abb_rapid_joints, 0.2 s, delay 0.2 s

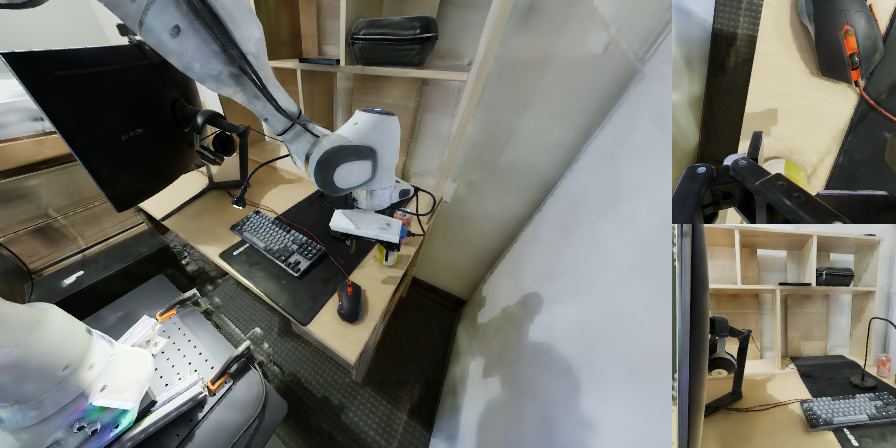R joints -7 23 -19 -121 6 143 -43, 524 -267 118, -1 -8 -100, -22 97 -8, 88. Camera 159 -420 554, 62 44 -65, 58 -81 0
MoveAbsJ [-6.8,23.0,-19.1,-120.6,5.7,143.5,-42.9], vmax, fine, tool0;
g_MoveTo 88.4;

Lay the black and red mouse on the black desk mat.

MoveAbsJ [-7.2,18.6,-18.8,-126.7,-2.9,139.1,-57.9], vmax, fine, tool0;
g_MoveTo 88.2;
